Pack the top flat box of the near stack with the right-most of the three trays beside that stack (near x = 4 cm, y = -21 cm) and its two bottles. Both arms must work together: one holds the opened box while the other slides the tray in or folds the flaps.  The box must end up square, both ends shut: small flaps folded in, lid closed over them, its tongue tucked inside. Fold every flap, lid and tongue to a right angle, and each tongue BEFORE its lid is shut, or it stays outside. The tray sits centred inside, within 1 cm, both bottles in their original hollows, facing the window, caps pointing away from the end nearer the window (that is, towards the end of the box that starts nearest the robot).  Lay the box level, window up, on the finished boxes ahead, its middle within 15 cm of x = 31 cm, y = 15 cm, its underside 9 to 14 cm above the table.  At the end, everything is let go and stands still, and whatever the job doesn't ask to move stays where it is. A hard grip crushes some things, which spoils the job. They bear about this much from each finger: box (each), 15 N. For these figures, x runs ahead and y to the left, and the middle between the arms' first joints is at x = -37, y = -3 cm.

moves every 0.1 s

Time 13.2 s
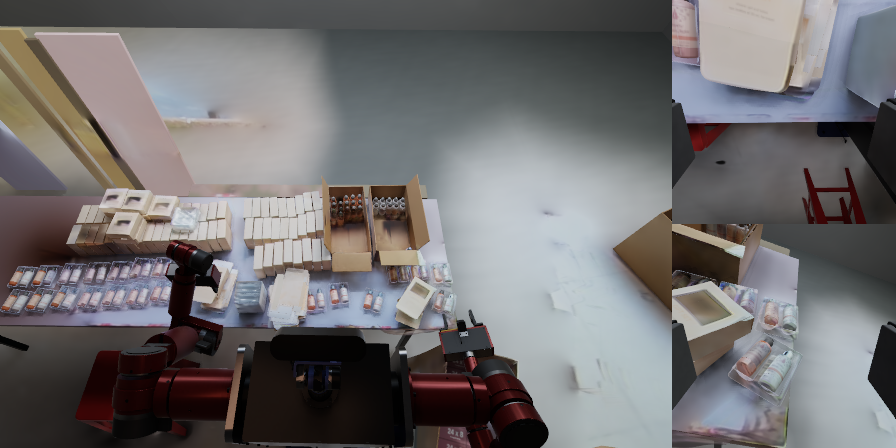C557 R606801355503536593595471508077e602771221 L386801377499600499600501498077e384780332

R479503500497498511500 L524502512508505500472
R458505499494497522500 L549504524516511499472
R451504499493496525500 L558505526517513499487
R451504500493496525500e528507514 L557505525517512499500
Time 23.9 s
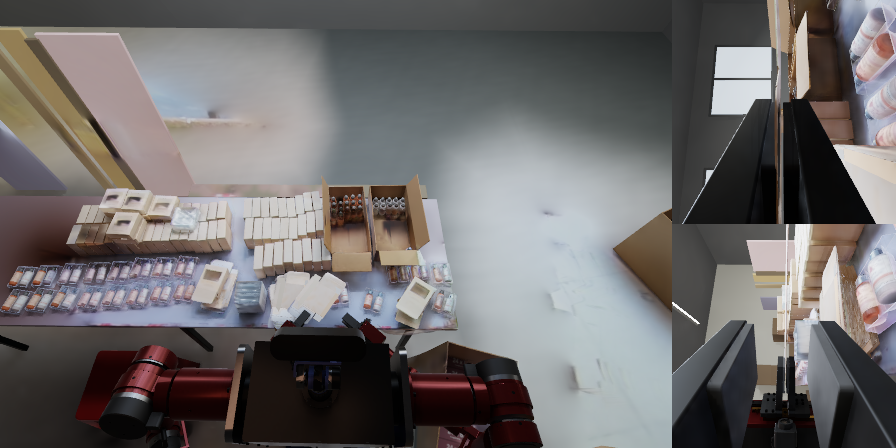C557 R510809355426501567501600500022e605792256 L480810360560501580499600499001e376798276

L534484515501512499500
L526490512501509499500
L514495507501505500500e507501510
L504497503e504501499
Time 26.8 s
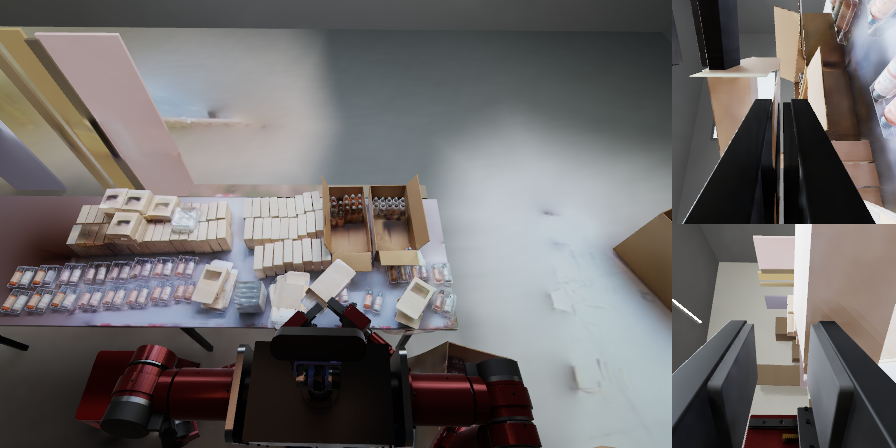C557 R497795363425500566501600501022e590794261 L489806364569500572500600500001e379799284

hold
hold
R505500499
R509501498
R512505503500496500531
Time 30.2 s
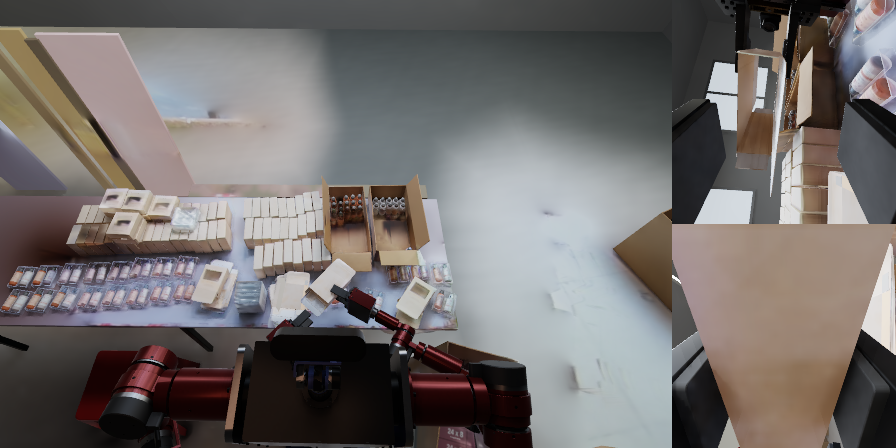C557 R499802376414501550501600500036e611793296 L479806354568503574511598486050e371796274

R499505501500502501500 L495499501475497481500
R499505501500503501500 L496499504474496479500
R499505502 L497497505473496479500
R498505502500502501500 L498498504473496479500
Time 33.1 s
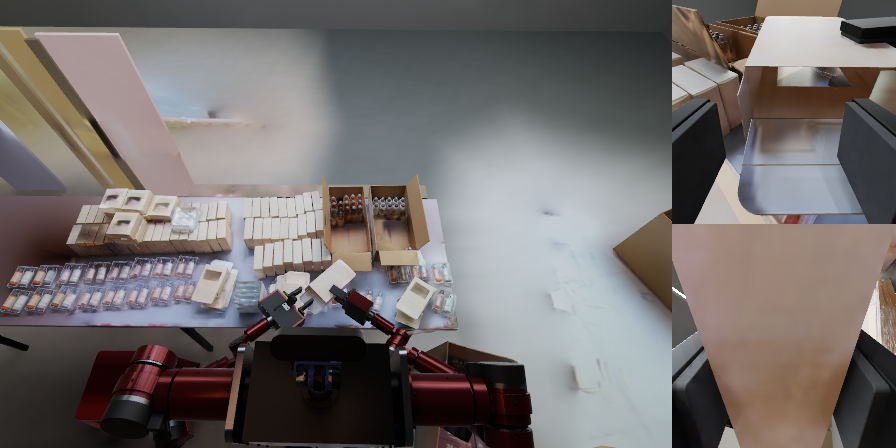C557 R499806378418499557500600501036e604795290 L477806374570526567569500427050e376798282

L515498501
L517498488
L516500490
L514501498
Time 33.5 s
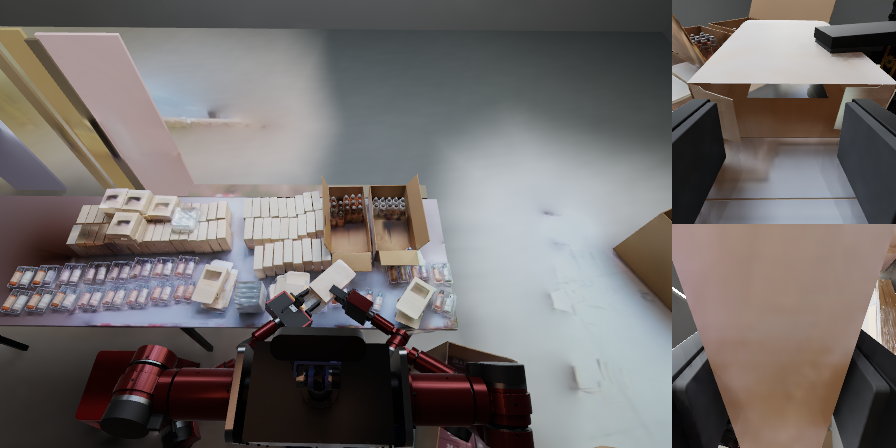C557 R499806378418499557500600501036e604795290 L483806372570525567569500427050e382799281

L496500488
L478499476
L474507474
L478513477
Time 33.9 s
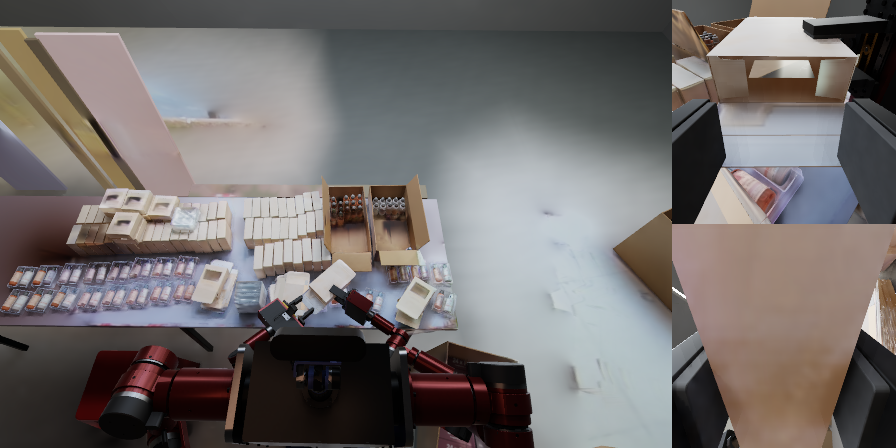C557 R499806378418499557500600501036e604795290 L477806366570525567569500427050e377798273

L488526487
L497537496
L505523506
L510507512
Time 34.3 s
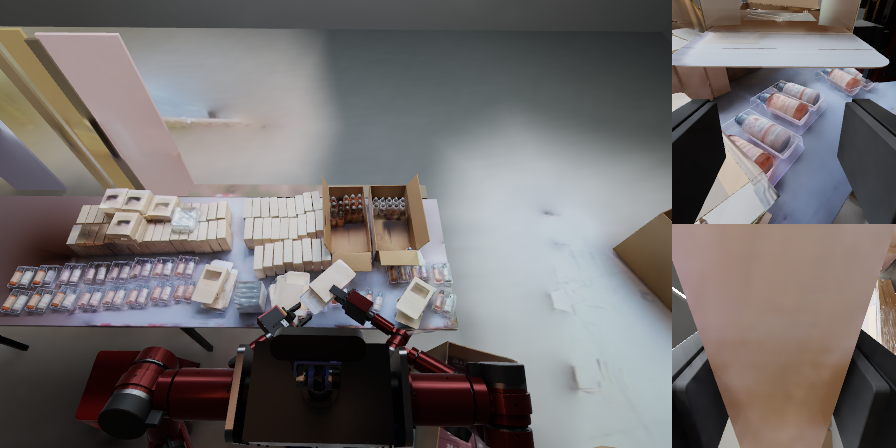C557 R499806378418499557500600501036e604795290 L476817364570526566569500427050e380797266

L508491509
L503483503
L503485502
L505490504
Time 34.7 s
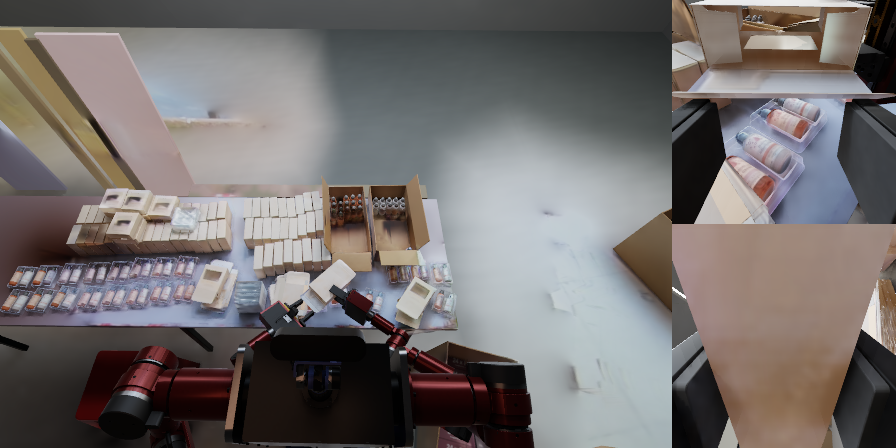C557 R499806378418499557500600501036e604795290 L478812366570526567569500428050e380798271

L506495506
L507498507
L504499504
hold
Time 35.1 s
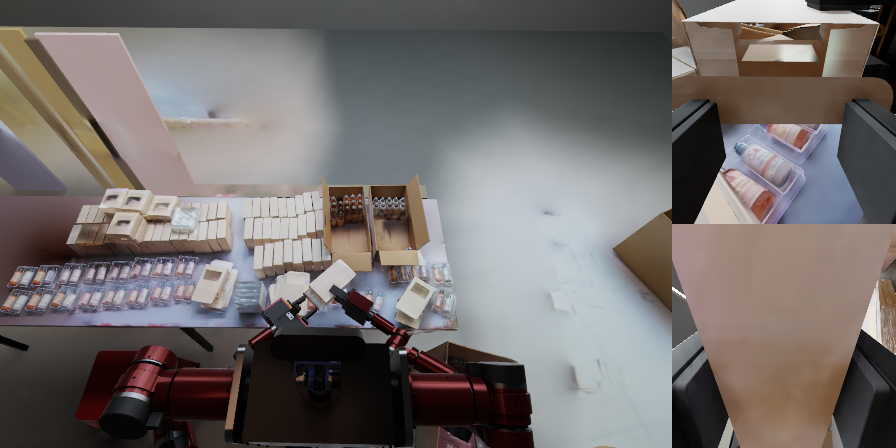C557 R499806378418499557500600501036e604795290 L480811368570525567569500427050e381798273

hold
hold
L497502497501499501500
L494504494
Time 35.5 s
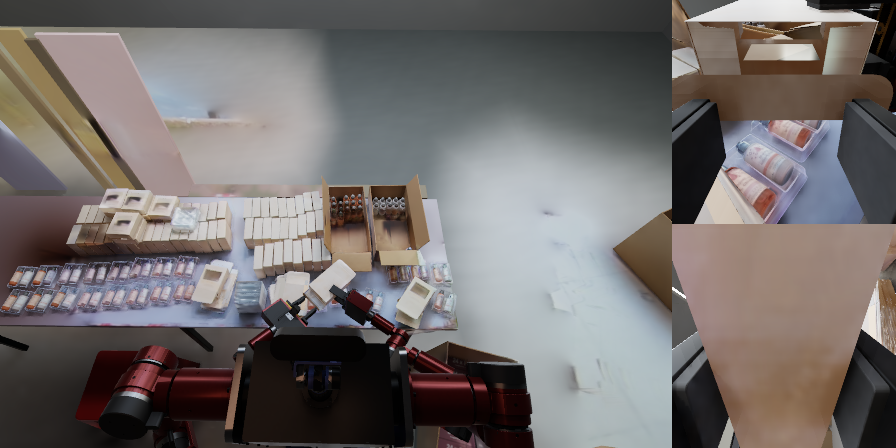C557 R499806378418499557500600501036e604795290 L479811367570525567569501428050e381798272

L496513496
L499520499
L505512505
L510503511
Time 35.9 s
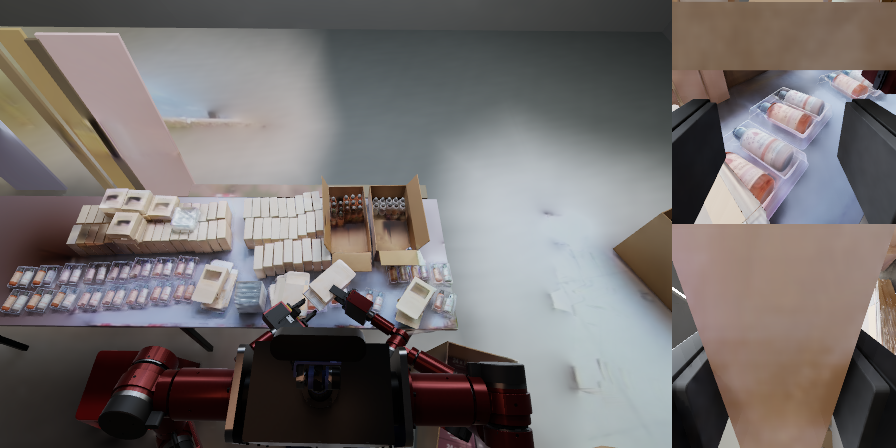C557 R499806378418499557500600501036e604795290 L480816368569526567569501428050e384798270

L507491508
L502484503
L503484502
L504487503
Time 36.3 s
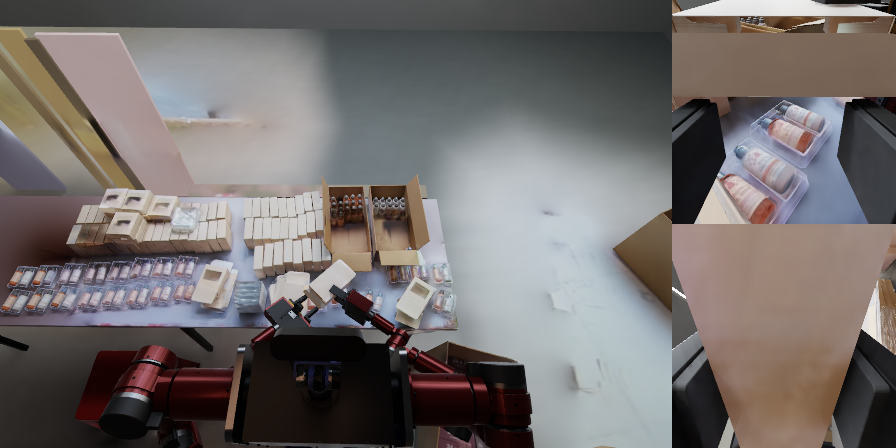C557 R499806378418499557500600501036e604795290 L482811370569526567570501428050e384799275

L506489505
L507490507
L506493507
L506495506
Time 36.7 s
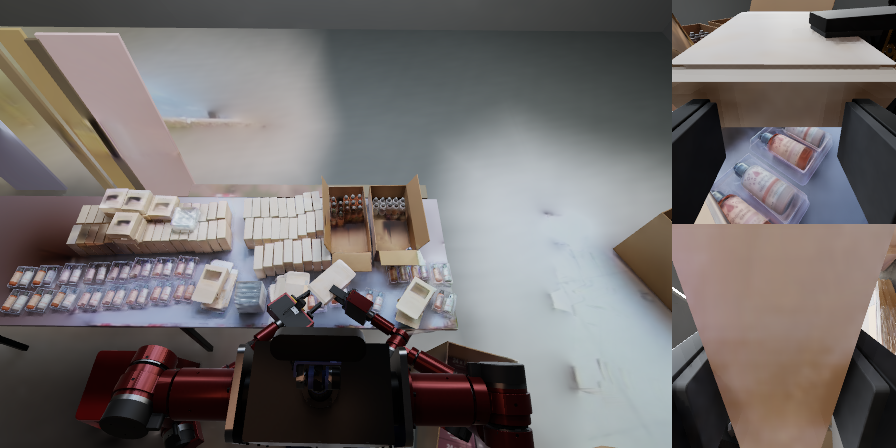C557 R499806378418499557500600501036e604795290 L484808372569525567569501428050e384799279

L505498504
L504499503
L502500502
hold
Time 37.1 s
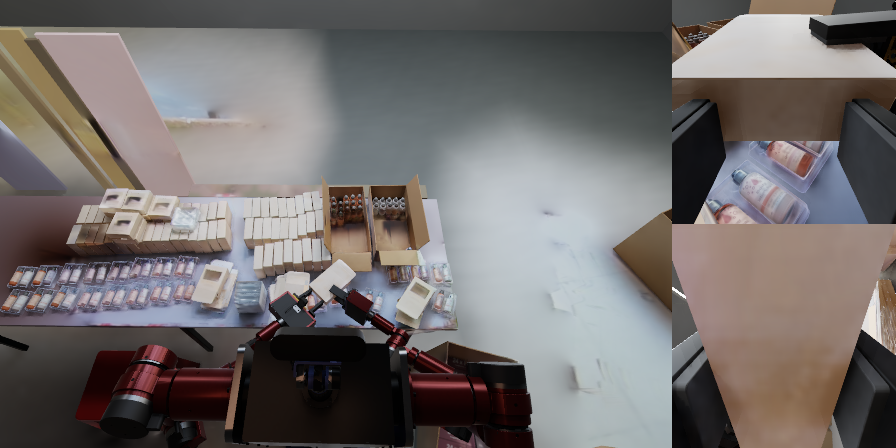C557 R499806378418499557500600501036e604795290 L486808373569525567569501428050e386799280

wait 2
L488497493
L477495485
L476496483497501498500
L479496486494502496500
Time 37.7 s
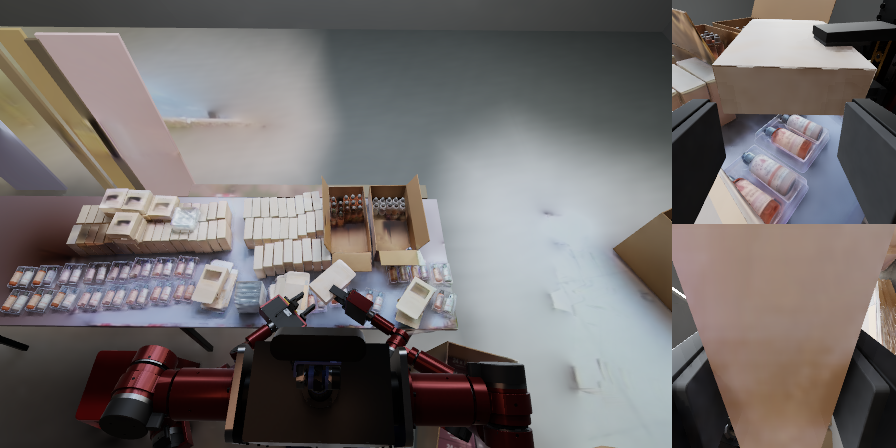C557 R499806378418499557500600501036e604795291 L477805368571525566569497428050e376798278

R500497498483498508500 L486496492487503491500
R501494497467496516500 L491496496482503487500
R503492497465495518500 L494494501480504485500
R503492497465494517500 L496494502478505484500
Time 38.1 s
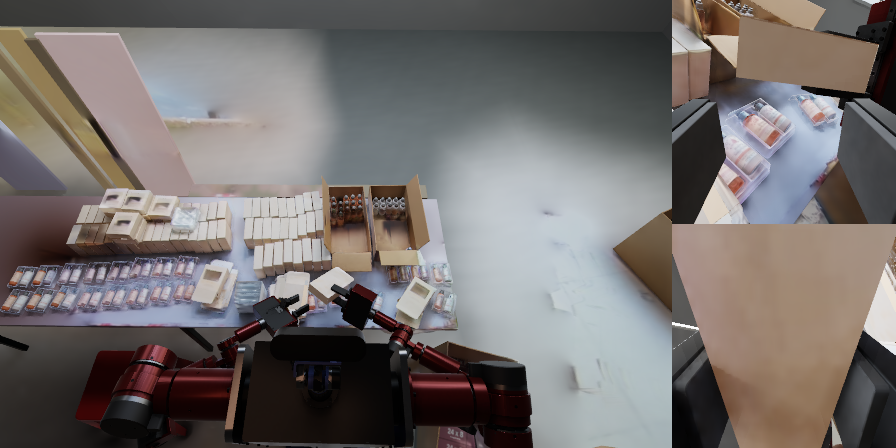C557 R498804377415504552481590462036e609793295 L474804366578527556563467429050e366795285

R503492498465494517500 L496493504478505484500
R503492498465495517500 L496493504478505484500
R503493498463495517500 L496494504477504484500
R504493498463495517500 L496495504477504484500
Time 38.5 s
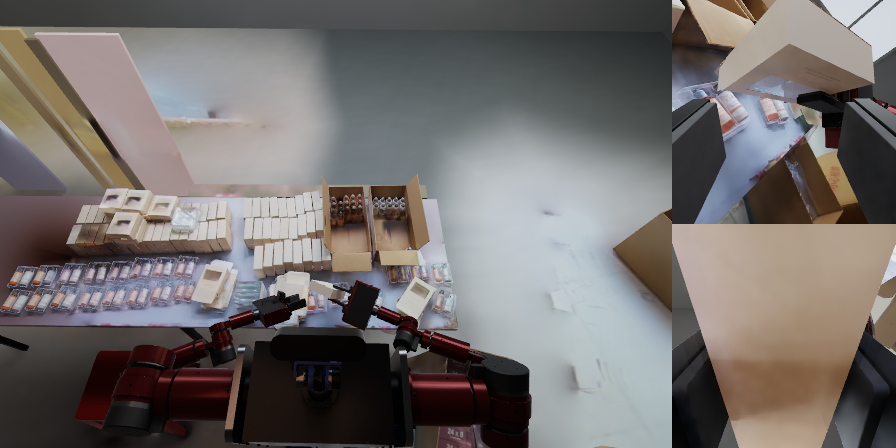C557 R499801375409505541464539415036e620784311 L473800367589522539541426448050e354786301

R504494499464496515500 L496494504478505484500
R504496500463496514500 L495495504478505484500
R502495500463497514500 L495495504478504484500
R502496499465497513500 L495495505477504485500
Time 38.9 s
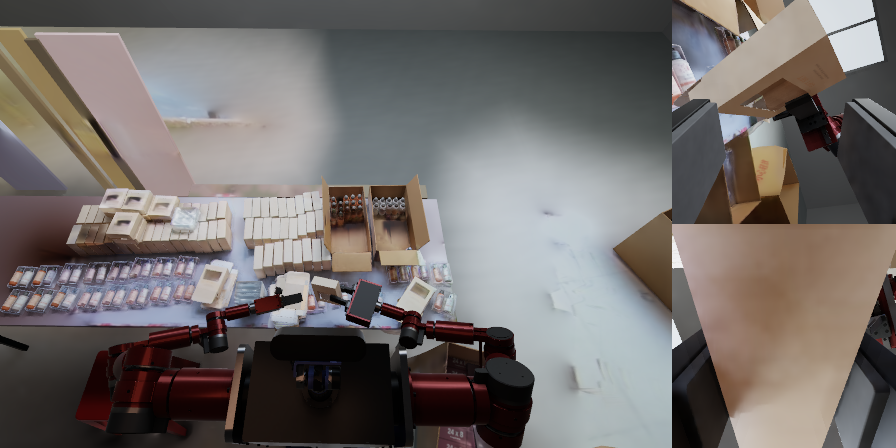C557 R500799374406504533467478408036e625772326 L472797368596509527516404477050e347776315

R502495499464498513500 L498496505480504487500
R502497499464498511500 L501497503484504488500
R501497500463498511500 L506498503489502492500
R501497500463498511500 L510500504495501496500
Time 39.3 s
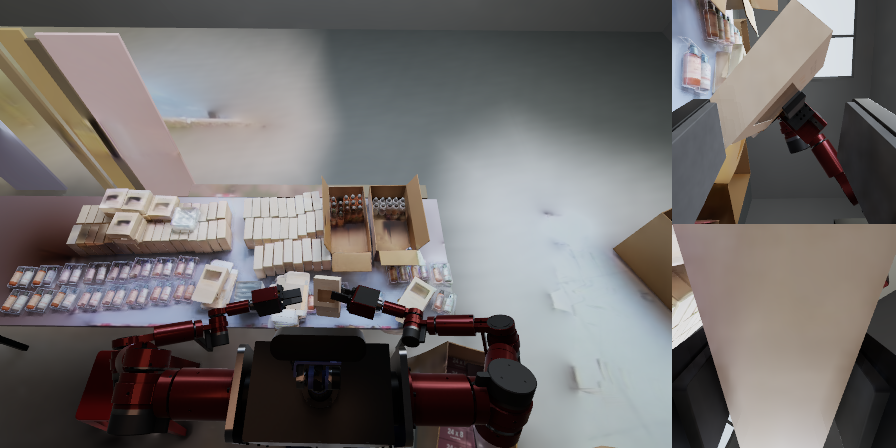C557 R500797373404503529479426437036e625765332 L473796370598501522501400498050e349775319

R501497499463498511500 L514498504498501498500
R501498499462498511500e500494505 L515499504
R501498499461498510500e500497503 L509499502e510511495
R501498500461499511500 L503499500e506510491
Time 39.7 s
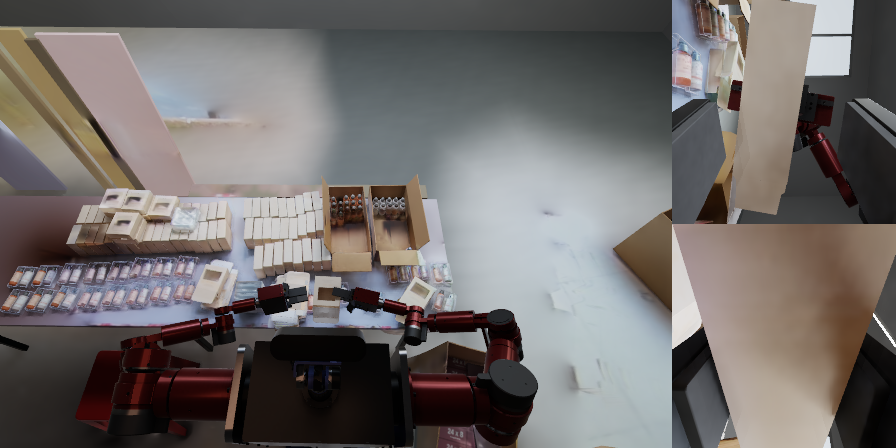C557 R500796372403502525494402483036e625763335 L478795371598500521500400499050e353778320

R501498500479499506500
R500500500497499501500
hold
hold
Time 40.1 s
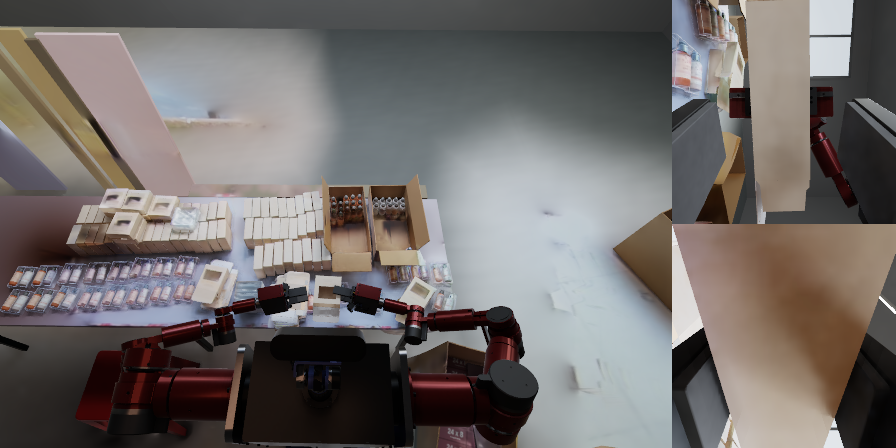C557 R501796372403501524499400500036e624761336 L478795371598500521500400499050e353779318

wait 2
L508501503
L516501506499501500500
L520498506
L521498507499501499500e520509505
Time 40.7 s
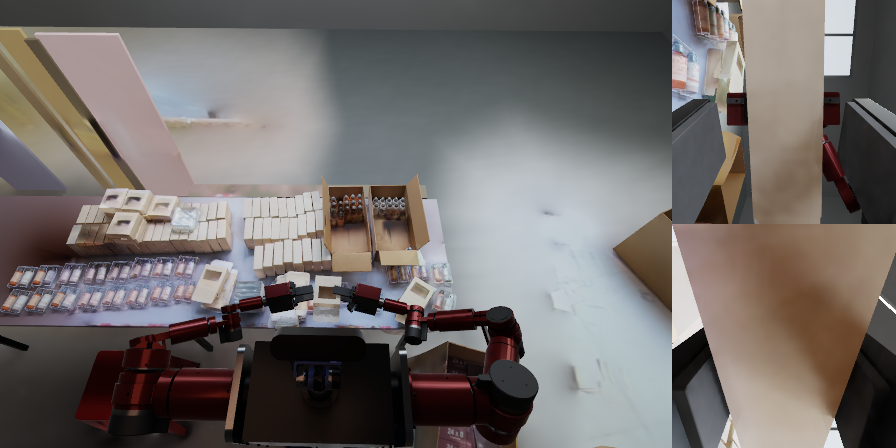C557 R501796372403501524499400501036e624761336 L484796373598500520500400500050e359780321

L521499507e522509504
L520499507499501499500
L513498503499501500483
L505498501500500500483
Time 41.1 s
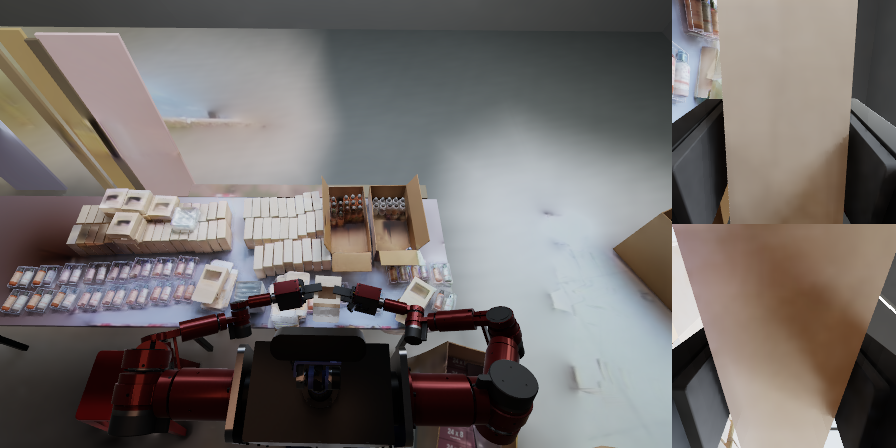C557 R501796372403501524499400501036e624761336 L490796375598500519500400502039e365782324

L501499500500500500494e504506494
Le504505495
hold
hold
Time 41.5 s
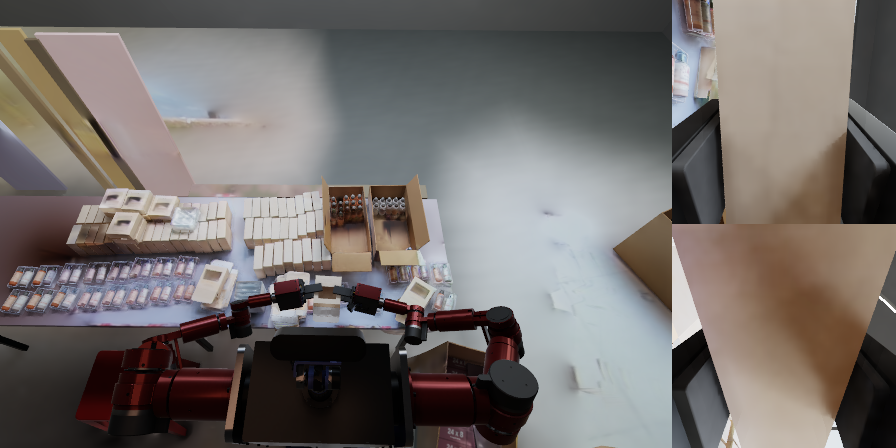C557 R501796372403501524500400501036e624761336 L490796375598500519500400501035e366783322

hold
hold
hold
R500500500500500500505
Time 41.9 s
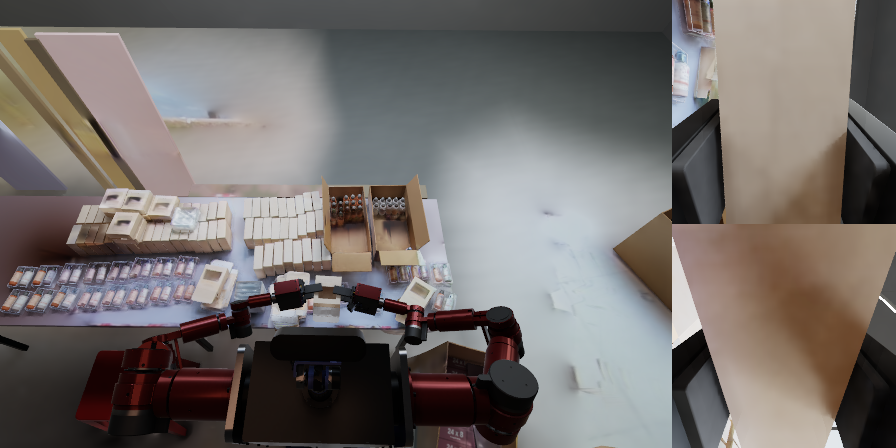C557 R501796372403501524500400501036e624761336 L490796375598500519500400501035e366783322

R500500500500500500505
hold
hold
hold
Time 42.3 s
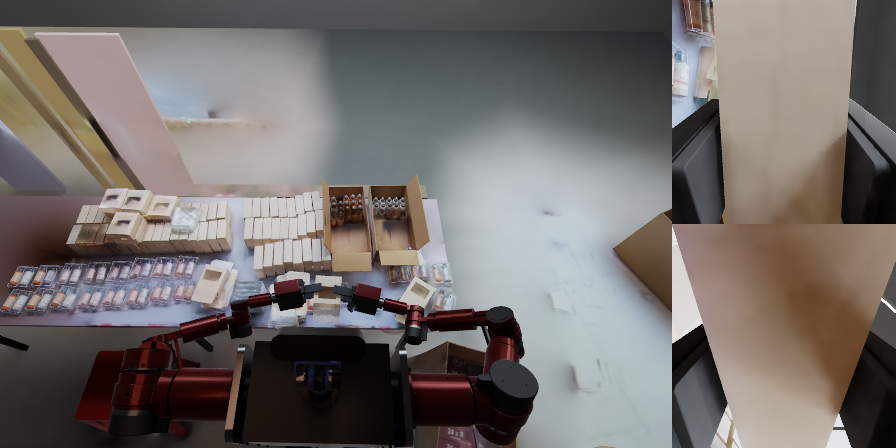C557 R501796372403501524500400501040e625761336 L491796375598500519500400502035e366783322

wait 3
R514500497
R527500494500500499500
R532508497498502492500e533498481
R531513501496504486500e533500477
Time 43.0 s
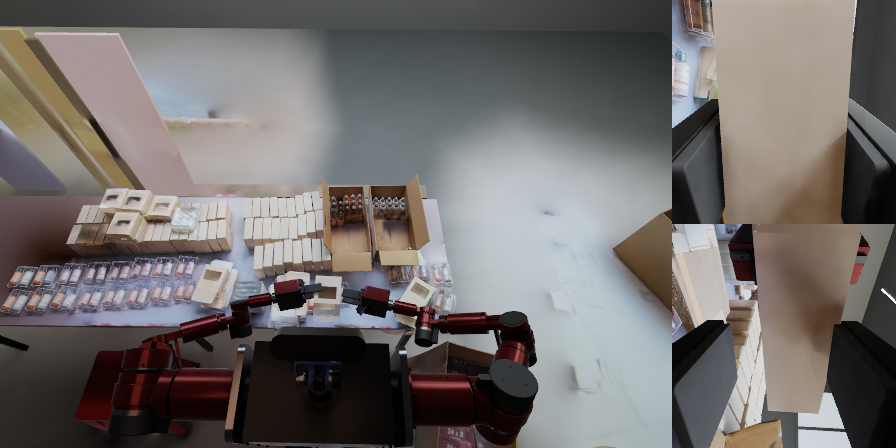C557 R510798370404510524491400503040e633761330 L491796375598500519500400502036e366783322

R529518504494505480500
R527522506493505476500
R525519505492505476500
R529526505490507474500e491527477
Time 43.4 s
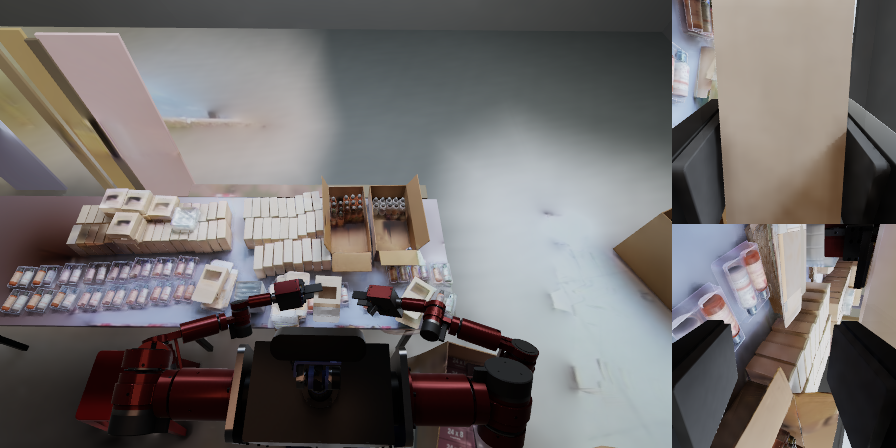C557 R522809372416547527456412515040e637771316 L491796375598500519500400502035e366783322

R524521503492503475500
R522520501493500475500
R521518502494499475500
R520518500493498474500e478489529
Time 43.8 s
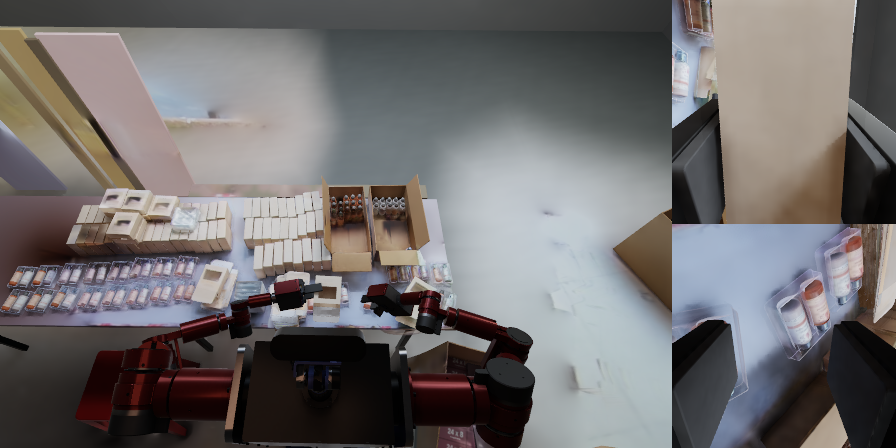C557 R531818371437575521429434525040e634768323 L491796375598500519500400502035e366783322

R520518501492497474500e472491529
R518518500492497475500
R519518500493498474500
R520518500493498474500
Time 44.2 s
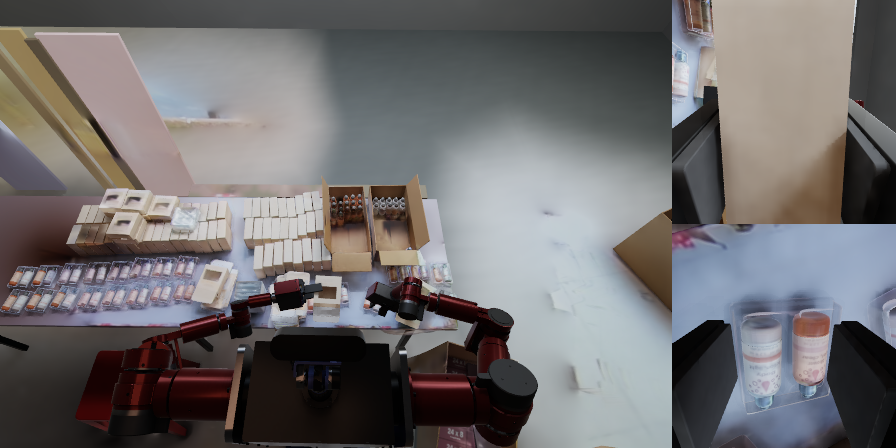C557 R542827371472596508409471529040e621763335 L491796375598500519500400502035e366783322

R509509500496498486500e475501509
Re490508498
R498501498
hold
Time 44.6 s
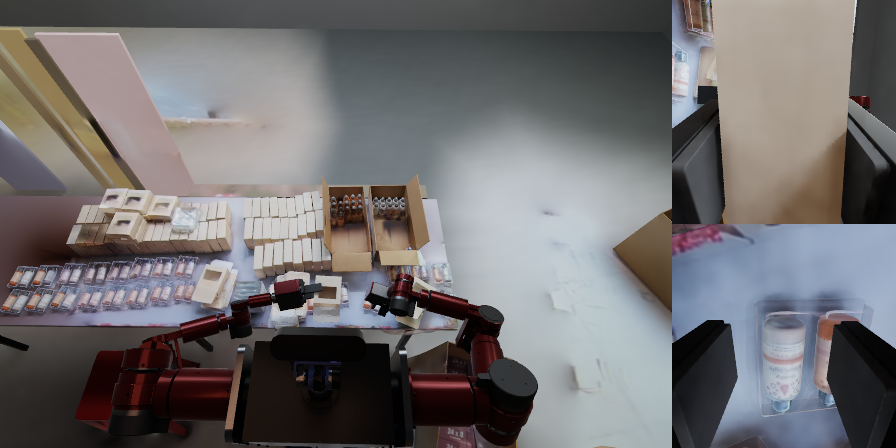C557 R544829370484599504405484528040e615764338 L491796375598500519500400502035e366783322

hold
R500510501
R499519502501500501500
R500519500
R501516499e496514490
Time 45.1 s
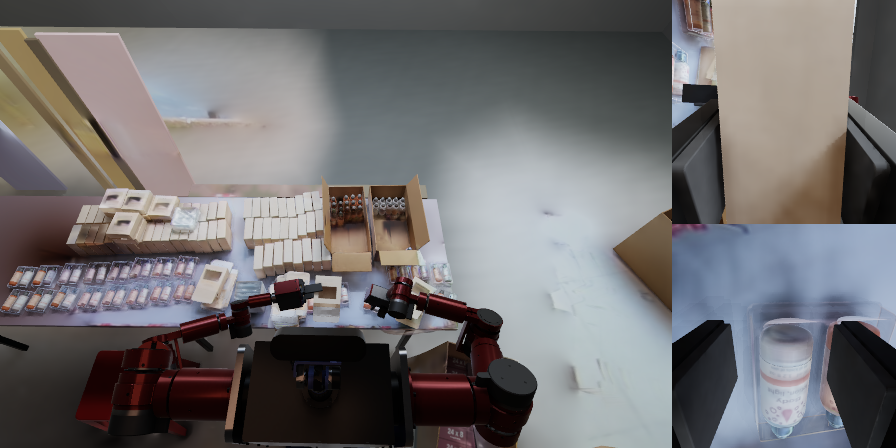C557 R543835371483598505405482527040e615766336 L491796375598500519500400502035e366783322

R501513500e495513490
R498511498
R499507499500500500485
R500503499500500500485
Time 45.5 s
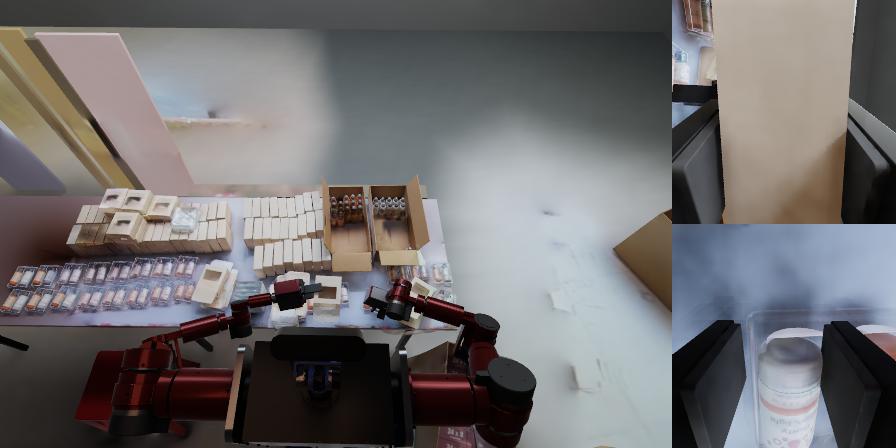C557 R543839371483598505405482528032e613770334 L491796375598500519500400502035e366783322

R500501500500500500494
R500501500500500500494
R500501499499500500494
R501501499499500500504
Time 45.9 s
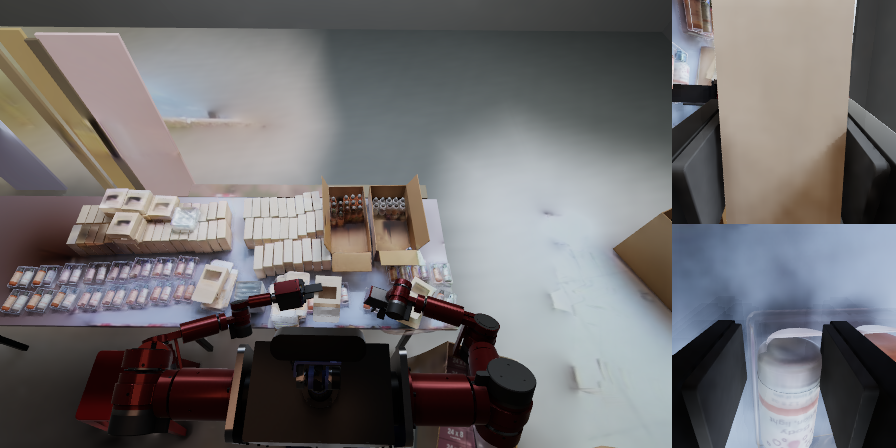C557 R543839371483598504405482528032e613770334 L491796375598500519500400502035e366783322

hold
hold
hold
R500486498 L504509503499494499500
R501473497500499500500 L507518506498489499500
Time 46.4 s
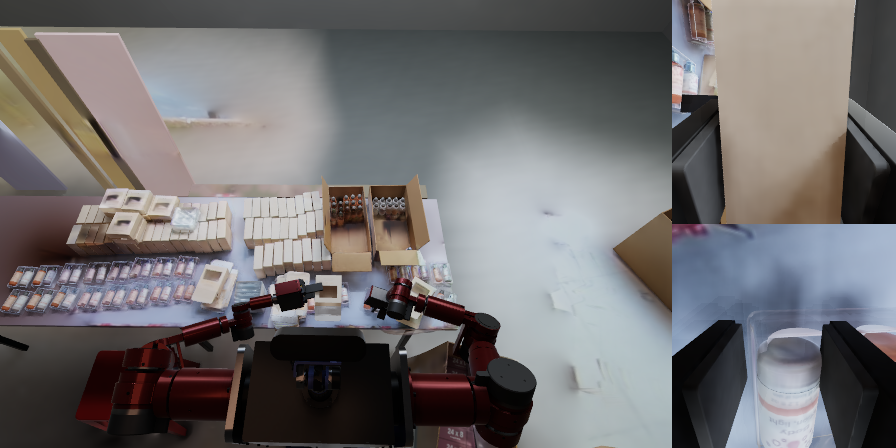C557 R544837370483599504405483528031e614769334 L491797376597500523500400501035e367785320

R504467500500491500500 L509521504497487499500
R507466500498484500500e501491507 L509520505497486499500
R509464502498479500500e499491507 L510516506497485498500
R508464500497476500500 L510512506497484498500
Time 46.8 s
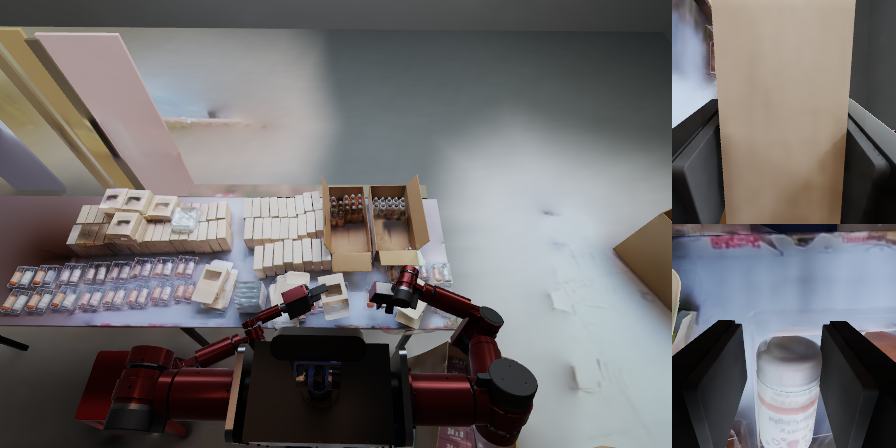C557 R547821369484599496401484501031e615764338 L495806379589500545498400504035e383796300

R511463501497475500500 L511507507496483498500
R511463502497474500500 L511503508495482498500
R512464502497474500500e488491509 L512501508496480498500
R511464501497474500500e483496507 L512500508496480497500
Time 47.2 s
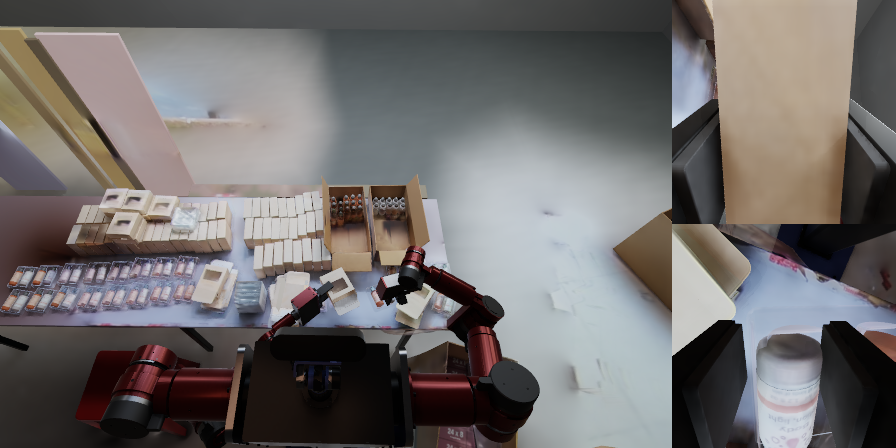C557 R553806369489598485408484463031e613757343 L499808383574502568495400507035e406798280

R498472492497480501500 L507500504496488497500
R491477488498485500500 L503500501498497498500
R480487480499491500500
R470495475e469519494
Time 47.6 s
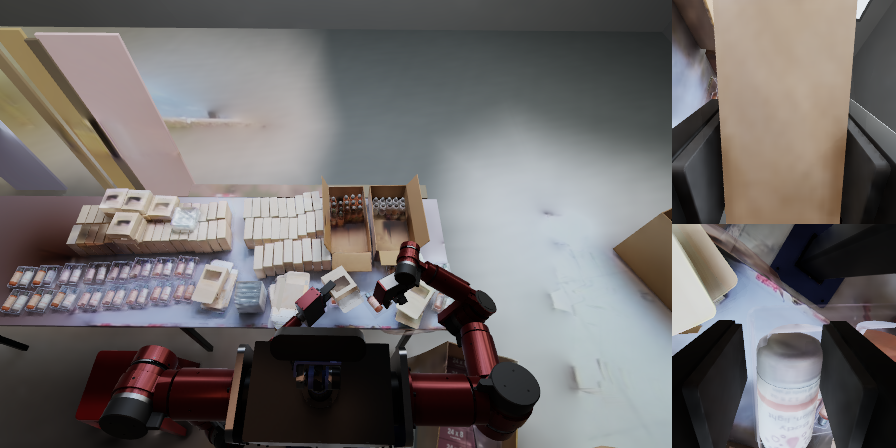C557 R548798363493598481416483448031e606755345 L500808384569502572492401510035e417796274

R469501476e465525490
R466504478
R470506485
R472507489
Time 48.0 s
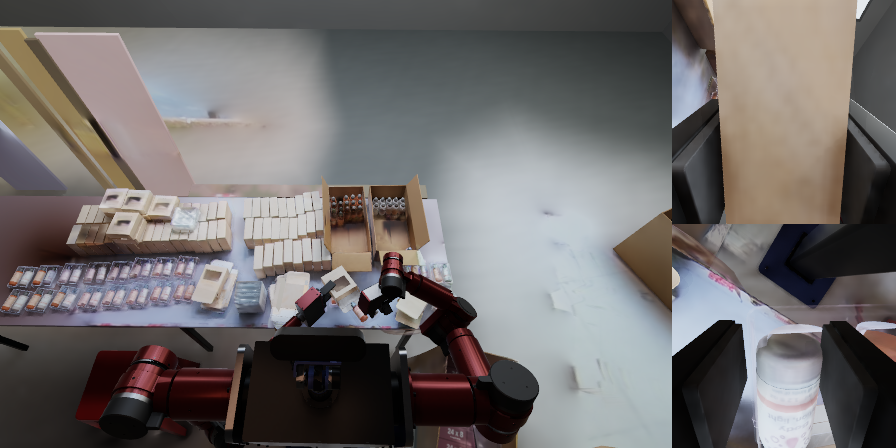C557 R536799356492598480417482447031e595761343 L500808384569502572492401510035e416796274

R484504494e481509493
R496501498e489509494
R498500498
hold
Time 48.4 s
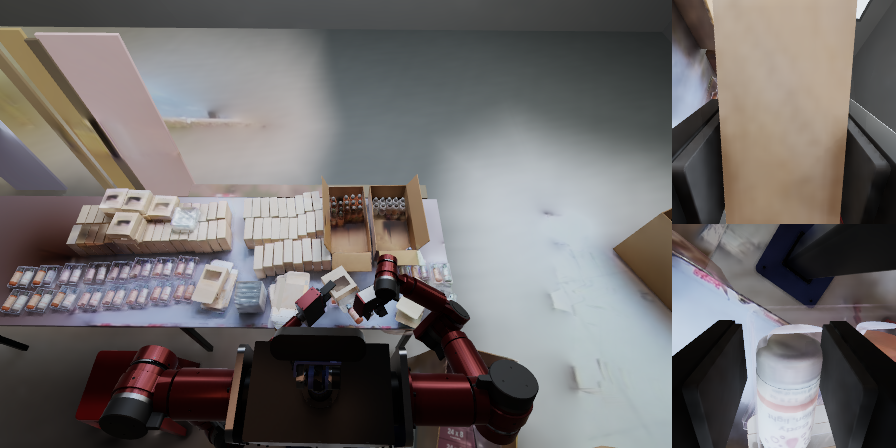C557 R532800355492598480417482447031e590763341 L500808384569502572492401510035e416796274

hold
R498503502501500501500
R496507505501501503500
R496506507
R496503509e490503497
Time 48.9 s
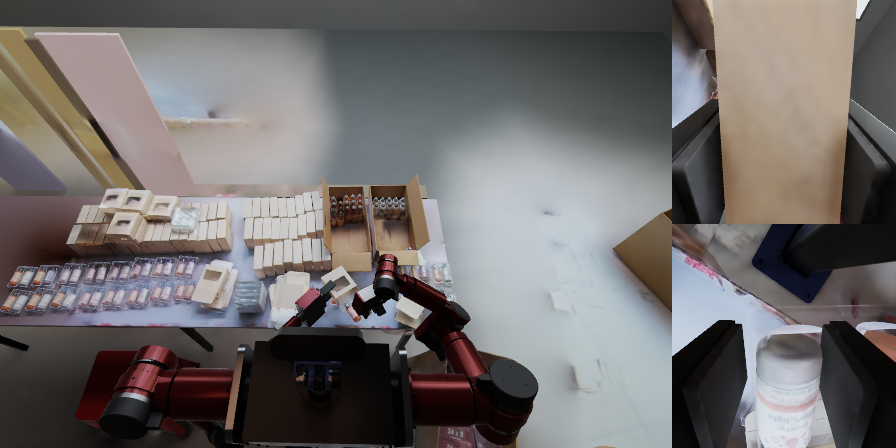C557 R531802357489598481417481448031e590764341 L500808384569502572492401510035e416796274

R494501509e486502497
R491502507
R493502509
R494502509
